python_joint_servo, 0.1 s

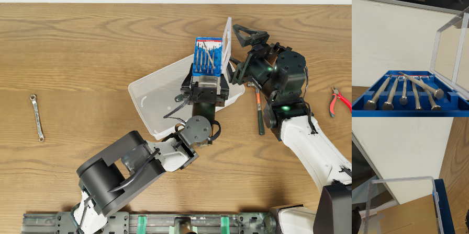R joints 9 84 47 26 -24 98, 437 -116 260, 82 53 -20, -29 9 -95, 93. L joints -54 115 50 78 -48 2, 383 -55 229, 98 -9 15, -11 -99 11, 70. Camera 30 25 903, 31 0 -95, 1 -100 0
right.servo_j([0.158, 1.470, 0.822, 0.451, -0.417, 1.712])
right.gripper.move(0.093)
left.servo_j([-0.944, 2.005, 0.875, 1.357, -0.830, 0.043])
left.gripper.move(0.070)

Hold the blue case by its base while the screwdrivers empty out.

right.servo_j([0.125, 1.387, 0.796, 0.407, -0.456, 1.700])
right.gripper.move(0.094)
left.gripper.move(0.060)
